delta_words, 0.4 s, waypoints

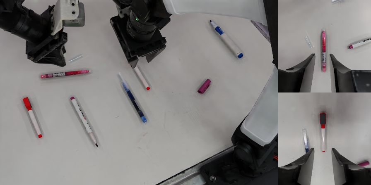R 4 631 470, -16 93 32, 89 0 45, 34. L -172 621 472, 63 77 11, 13 4 -99, 29. Camera 703, 0 86 52, 100 0 0

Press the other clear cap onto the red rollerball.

R up 18 tipaway 0 open 1 L right 3 down 28 tipnear 2 open 1
